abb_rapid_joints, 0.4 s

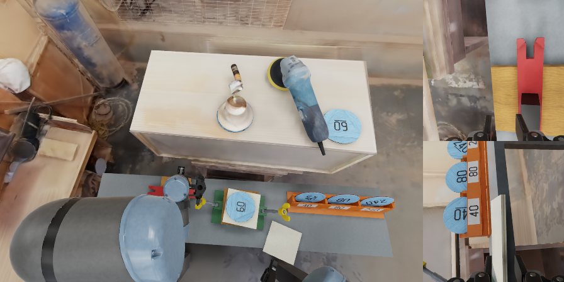R joints 50 -167 -123 -63 76 -92, 107 -161 669, 89 -43 -11, -10 5 -99, 28. L joints -85 -121 -145 10 97 -262, 413 263 813, 23 15 -96, -97 7 -22, 30. Camera 252 84 1770, 35 5 -94, 6 -100 -3
T_ROB_R: MoveAbsJ [49.7,-167.5,-123.4,-62.9,75.6,-91.6], vmax, fine, tool0;
T_ROB_R: g_MoveTo 27.9;
T_ROB_L: MoveAbsJ [-85.4,-120.6,-145.1,9.7,97.4,-261.8], vmax, fine, tool0;
T_ROB_L: g_MoveTo 29.6;

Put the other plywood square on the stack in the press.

T_ROB_R: g_MoveTo 28.0;
T_ROB_L: MoveAbsJ [-72.3,-126.5,-142.2,-1.6,89.9,-252.5], vmax, fine, tool0;
T_ROB_L: g_MoveTo 30.0;
